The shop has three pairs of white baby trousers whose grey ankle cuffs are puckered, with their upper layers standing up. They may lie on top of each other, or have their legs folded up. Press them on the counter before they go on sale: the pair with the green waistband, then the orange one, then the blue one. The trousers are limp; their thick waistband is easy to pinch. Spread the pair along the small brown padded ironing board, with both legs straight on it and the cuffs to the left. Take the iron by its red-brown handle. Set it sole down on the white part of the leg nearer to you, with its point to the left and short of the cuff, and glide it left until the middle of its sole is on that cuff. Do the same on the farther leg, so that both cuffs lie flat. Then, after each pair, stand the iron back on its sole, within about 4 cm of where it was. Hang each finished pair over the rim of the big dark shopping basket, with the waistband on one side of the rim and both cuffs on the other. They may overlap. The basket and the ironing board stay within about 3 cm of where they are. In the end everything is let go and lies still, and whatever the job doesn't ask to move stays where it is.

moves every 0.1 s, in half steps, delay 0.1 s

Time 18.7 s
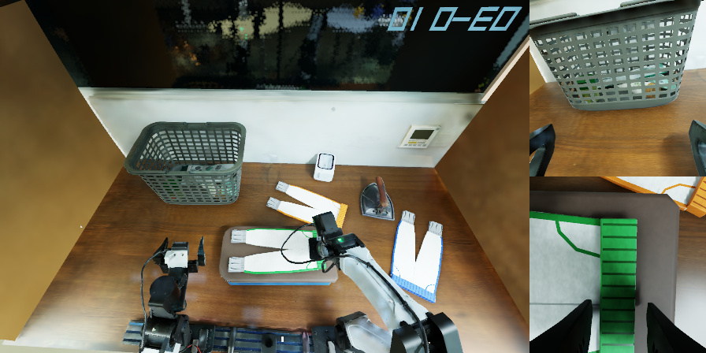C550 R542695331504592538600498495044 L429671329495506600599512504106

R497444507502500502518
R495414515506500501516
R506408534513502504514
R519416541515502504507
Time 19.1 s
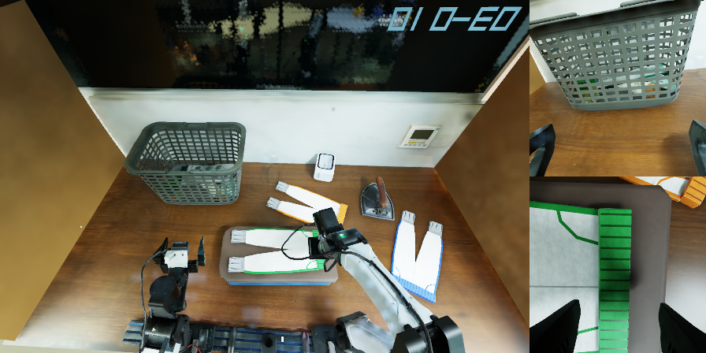C550 R542690329505594534600497495065 L429671329495506600599512504106

R541444548513504502500
R548464555511502502500
R555480559509502503500
R556482563509500503500
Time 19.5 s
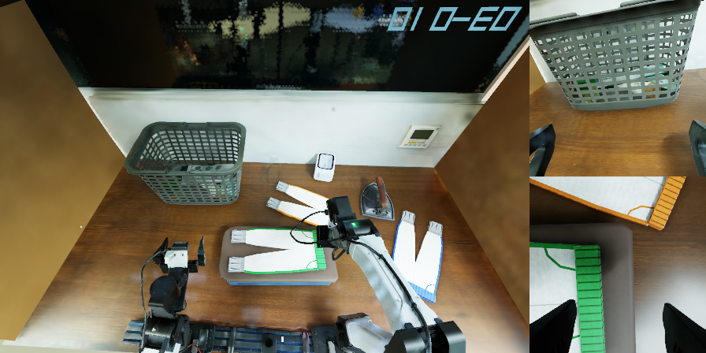C550 R553684336508593537599496488069 L429671329495506600599512504106

R556478565511498502500
R554478566511498502500
R554478566511498502500
R556478567513498502500
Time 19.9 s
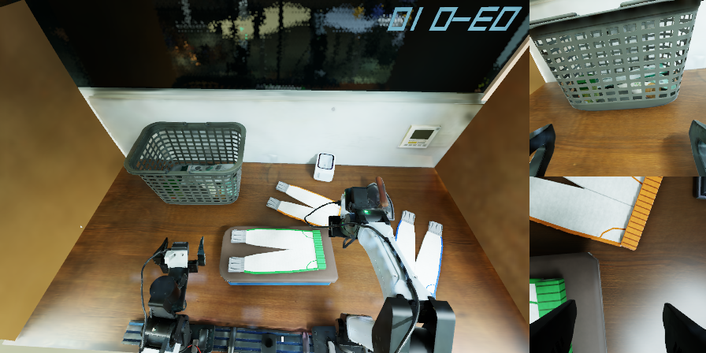C550 R563683344509592538599497484069 L429671329495506600599512504106

R558478567513498502500
R558478567512498500500
R559480569510498500500
R559480569510500500500
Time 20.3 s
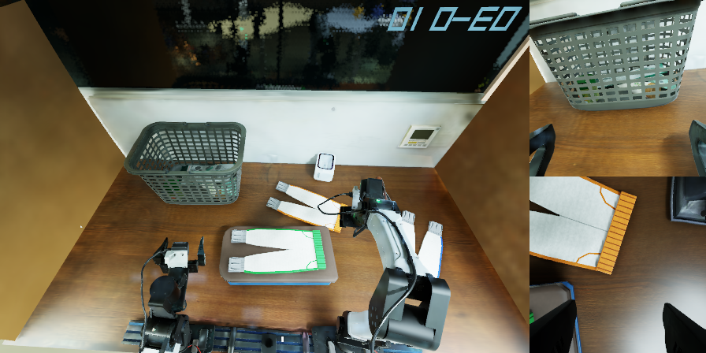C550 R574683352511591539598497481069 L429671329495506600599512504106

R561480569513502502500
R563478568513502502500
R563478568512502500500
R563480570512502500500
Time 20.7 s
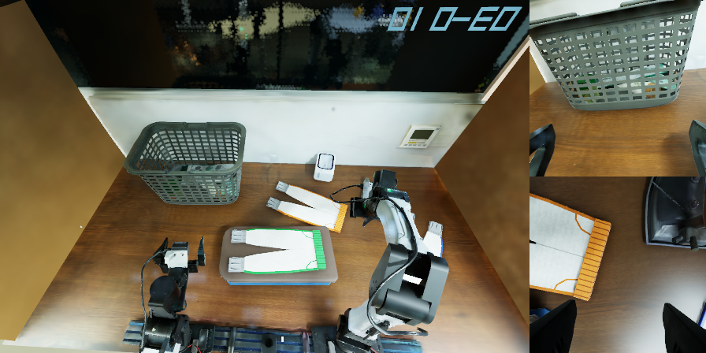C550 R586683361512591541597497477069 L429671329495506600599512504106

R563482568512502500500
R565480568512502500500
R565480568512502500500
R565482568510502500500
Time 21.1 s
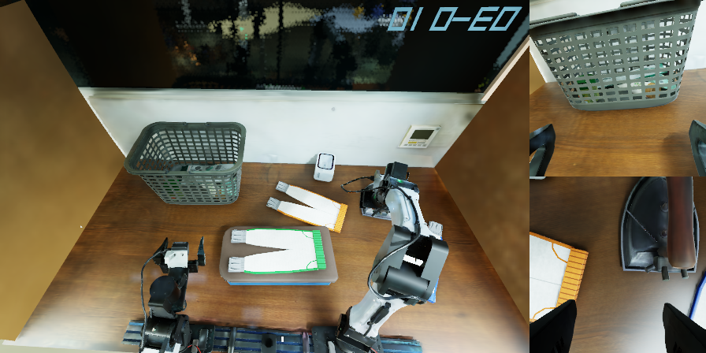C550 R597683370514589543596497474069 L429671329495506600599512504106

R562488564508500501500
R555492558507498503500
R540492546507498503500
R531490541506496501500
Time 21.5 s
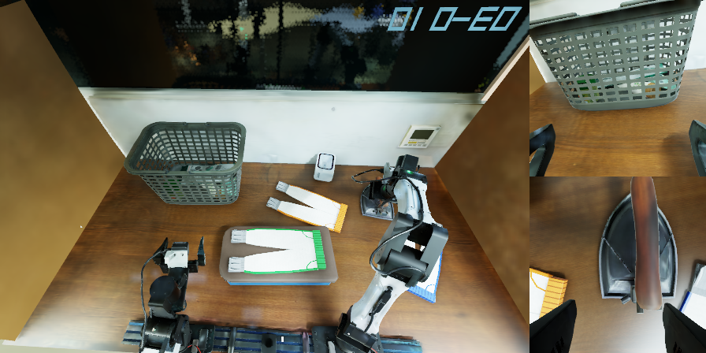C550 R608683379515589544596498471069 L429671329495506600599512504106

R525490536506496501500
R522492535506496501500
R519494529506498501500
R517494526506498501500
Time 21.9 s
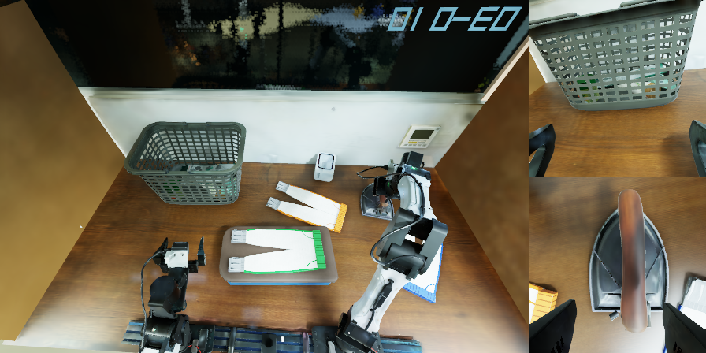C550 R613684383515588544596497472069 L429671329495506600599512504106

R512492524504498501500
R512490522505496503500
R512490524507498503500
R512492524506498501500
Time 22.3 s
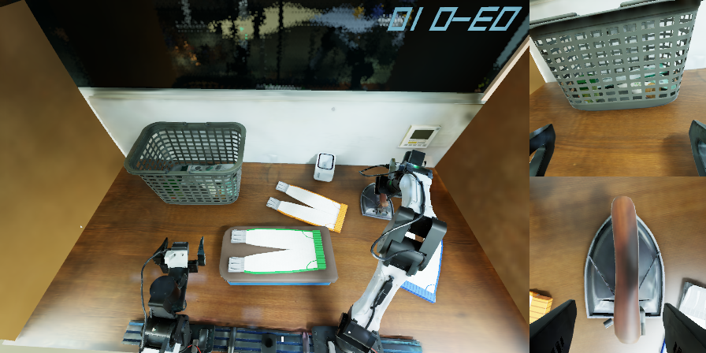C550 R615684385515588544596498472069 L429671329495506600599512504106

R508494521
R503492518
R502492514
R500490514
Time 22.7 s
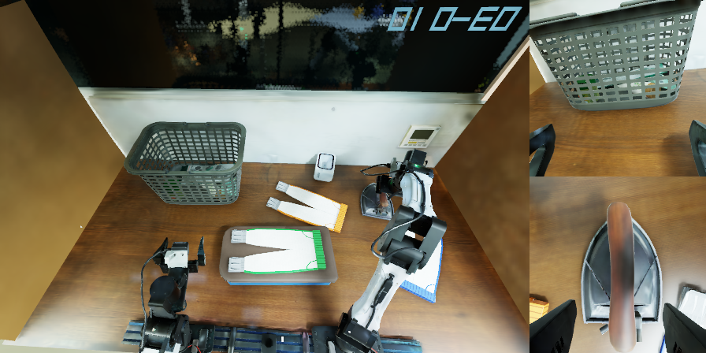C550 R617684386515588545596498472069 L429671329495506600599512504106

R500490512
R500492512
R500494510
R499496506
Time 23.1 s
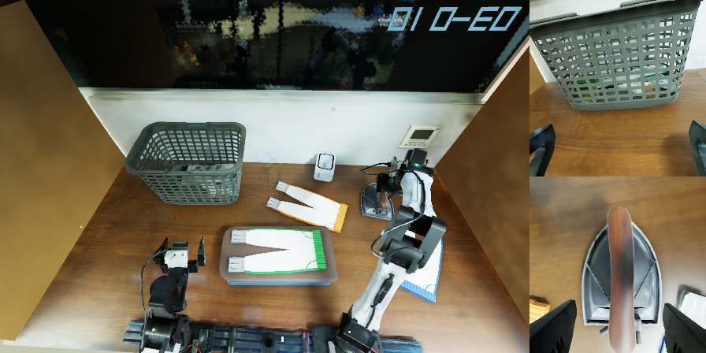C550 R617683387515588546596498472069 L429671329495506600599512504106

R499498504
hold
hold
hold
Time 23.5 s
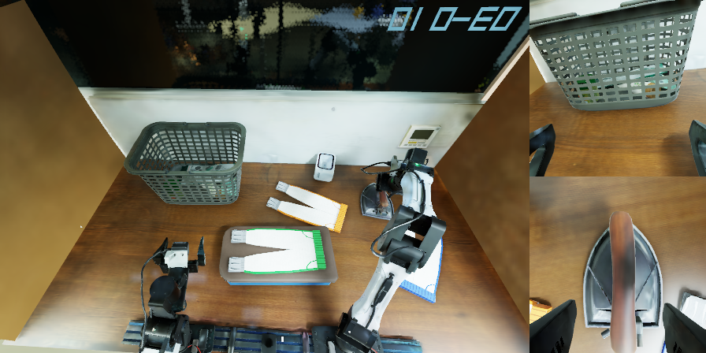C550 R617683387515587547596499472069 L429671329495506600599512504106

hold
R504524510
R507548519500498500500
R508564525
R506566521
R503554516
